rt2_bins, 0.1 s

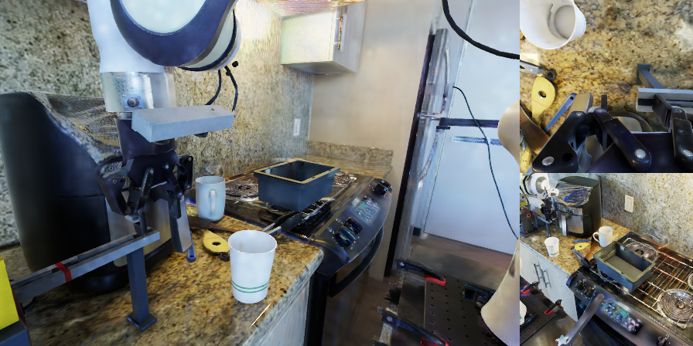R 539 313 137, 0 -7 -100, 0 100 -7, 56. Camera 205 535 319, 53 -81 -25, -83 -55 3

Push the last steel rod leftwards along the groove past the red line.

0 128 132 128 128 128 128 90
